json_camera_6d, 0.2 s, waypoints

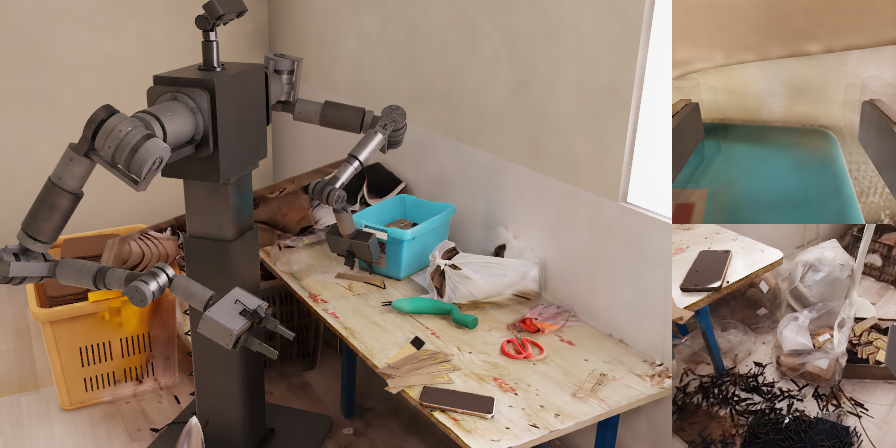R -116 250 1552, 87 46 -18, -35 31 -88, 80. L 77 135 2270, 24 69 69, -85 -18 49, 59. Camera 927, 0 -94 -34
{"right": {"position": [-0.116, 0.250, 1.552], "rotation": [0.353, -0.830, -0.431, -0.350, 0.310, -0.884], "gripper": 0.080}, "left": {"position": [0.077, 0.135, 2.270], "rotation": [-0.461, 0.704, -0.541, -0.854, -0.185, 0.487], "gripper": 0.059}}

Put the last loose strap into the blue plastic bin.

{"right": {"position": [-0.116, 0.250, 1.552], "rotation": [0.352, -0.830, -0.433, -0.351, 0.311, -0.883], "gripper": 0.079}, "left": {"position": [0.077, 0.137, 2.271], "rotation": [-0.457, 0.704, -0.543, -0.856, -0.181, 0.485], "gripper": 0.058}}
